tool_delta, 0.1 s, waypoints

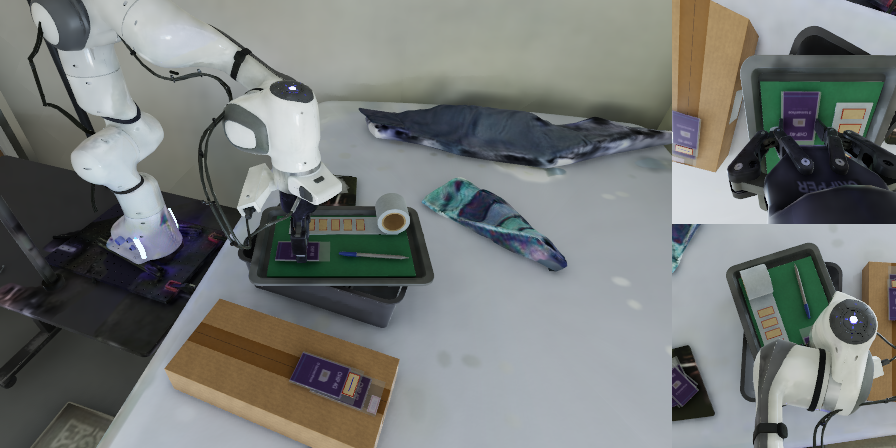R -69 574 612, -1 100 -1, 0 1 100, 56. Camera 714, 0 64 77, 100 0 0

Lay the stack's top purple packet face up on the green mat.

R499501504499499499484
